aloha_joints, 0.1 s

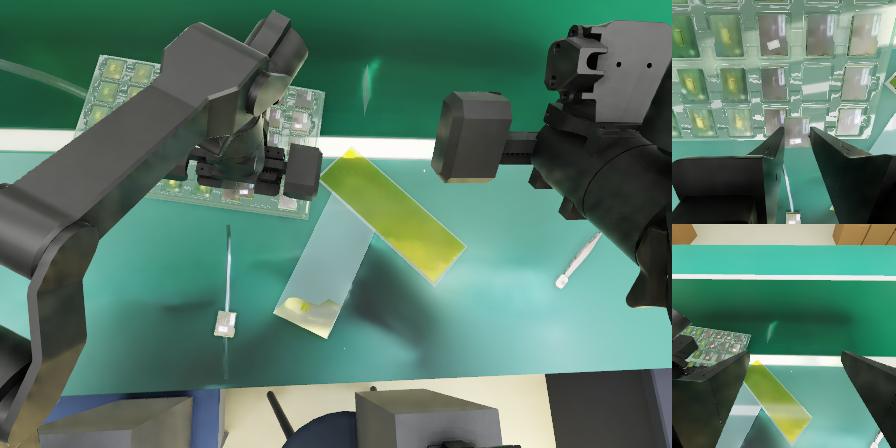R joints 2 70 74 -45 0 1, 350 -219 273, 76 2 -65, 2 -100 -1, 85. L joints -28 124 100 -67 0 -20, 364 32 40, 0 0 -100, -15 -99 0, 21. Camera 156 -14 590, 27 -13 -95, -3 -99 12
[-0.497, 2.162, 1.754, -1.165, -0.003, -0.345, 0.24, 0.027, 1.216, 1.291, -0.783, 0.001, 0.014, 0.99]

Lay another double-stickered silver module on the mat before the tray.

[-0.482, 1.915, 1.391, -1.050, -0.002, -0.329, 0.20, 0.027, 1.216, 1.291, -0.783, 0.001, 0.014, 0.99]
